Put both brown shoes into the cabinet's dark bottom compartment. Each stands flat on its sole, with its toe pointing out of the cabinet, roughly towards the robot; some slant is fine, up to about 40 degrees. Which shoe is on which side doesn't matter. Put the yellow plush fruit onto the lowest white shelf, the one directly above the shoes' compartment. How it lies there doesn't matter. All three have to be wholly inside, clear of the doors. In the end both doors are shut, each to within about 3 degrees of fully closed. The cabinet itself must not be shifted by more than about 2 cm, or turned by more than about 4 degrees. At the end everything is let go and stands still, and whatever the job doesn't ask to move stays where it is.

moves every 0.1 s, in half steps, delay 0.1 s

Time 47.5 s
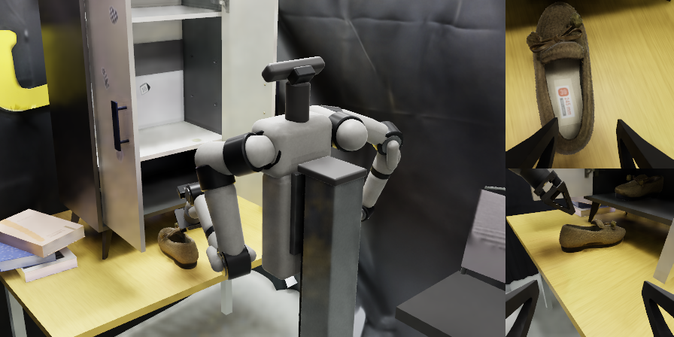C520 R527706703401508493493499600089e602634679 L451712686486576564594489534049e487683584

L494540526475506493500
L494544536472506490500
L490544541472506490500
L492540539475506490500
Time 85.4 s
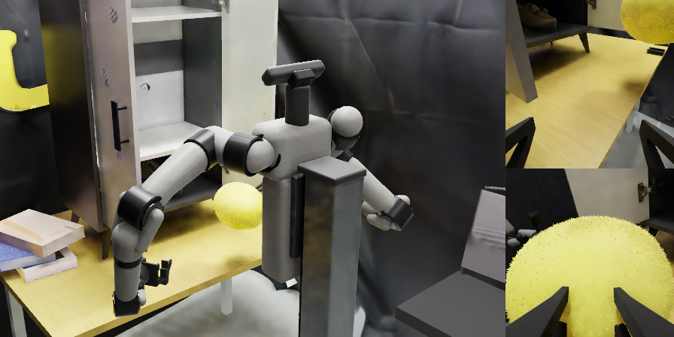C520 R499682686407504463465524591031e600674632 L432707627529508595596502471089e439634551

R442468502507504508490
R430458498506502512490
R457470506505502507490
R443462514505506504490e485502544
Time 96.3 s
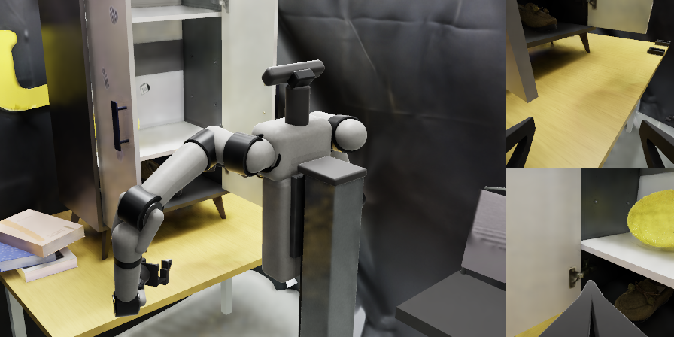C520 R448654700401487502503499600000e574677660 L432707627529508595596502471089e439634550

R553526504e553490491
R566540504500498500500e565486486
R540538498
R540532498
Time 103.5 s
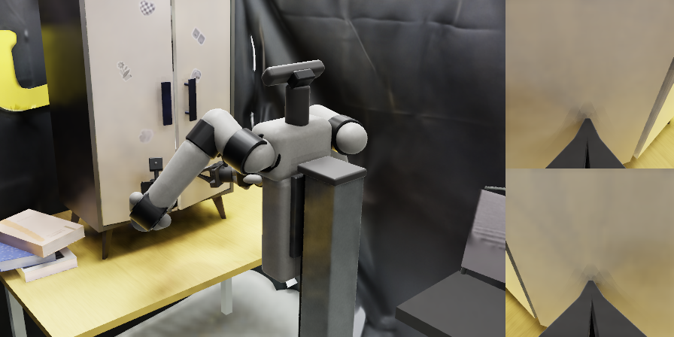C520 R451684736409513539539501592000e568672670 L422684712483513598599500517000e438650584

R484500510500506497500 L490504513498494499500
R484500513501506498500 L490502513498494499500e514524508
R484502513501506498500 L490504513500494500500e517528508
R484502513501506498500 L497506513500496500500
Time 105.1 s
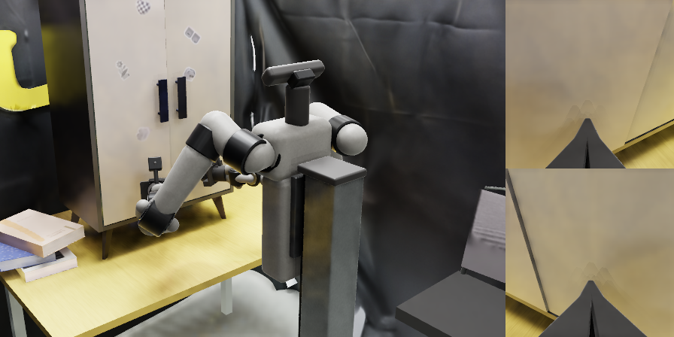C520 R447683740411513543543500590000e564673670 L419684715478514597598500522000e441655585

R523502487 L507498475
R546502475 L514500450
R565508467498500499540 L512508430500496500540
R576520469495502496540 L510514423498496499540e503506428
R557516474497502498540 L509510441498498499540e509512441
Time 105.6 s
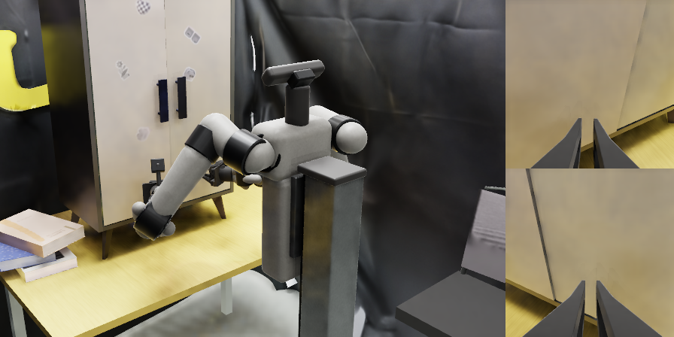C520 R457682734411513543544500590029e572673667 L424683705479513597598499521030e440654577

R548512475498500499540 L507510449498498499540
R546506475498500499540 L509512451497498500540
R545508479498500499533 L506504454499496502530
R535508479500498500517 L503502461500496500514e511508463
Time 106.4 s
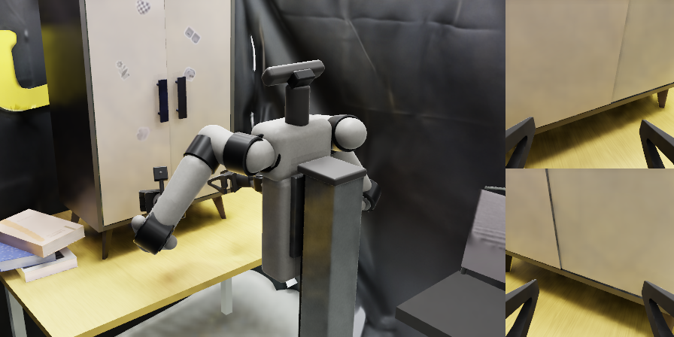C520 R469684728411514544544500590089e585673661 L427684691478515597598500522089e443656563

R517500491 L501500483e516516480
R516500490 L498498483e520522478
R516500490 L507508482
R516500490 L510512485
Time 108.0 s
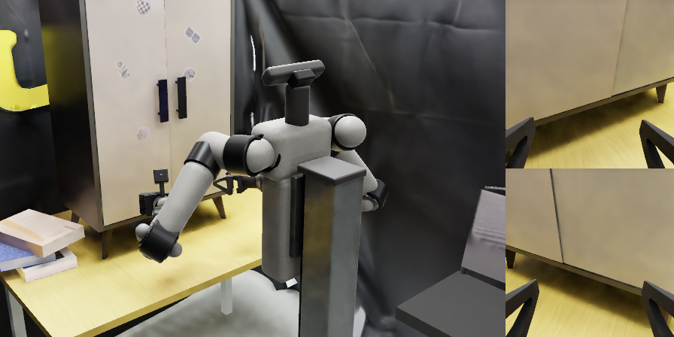C520 R473684725411514544544500590089e590672659 L428684687477514596597500523089e446658558

hold
hold
hold
hold
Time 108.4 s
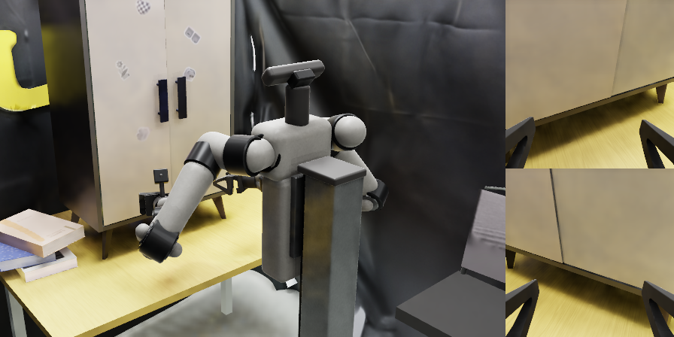C520 R473684725411514544544500590089e590672659 L428684687477514596597500523089e446658558

hold
hold
hold
hold
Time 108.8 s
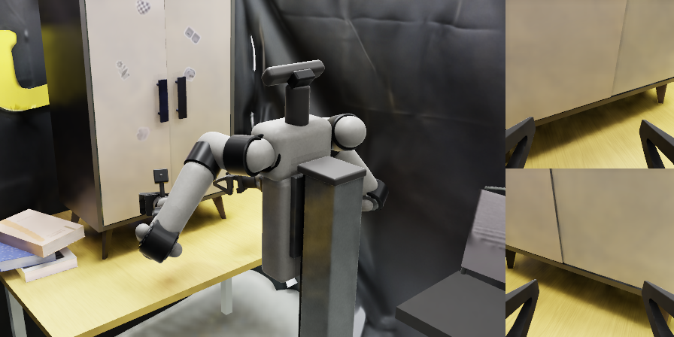C520 R473684725411514544544500590089e590672659 L428684687477514596597500523089e446658558

done
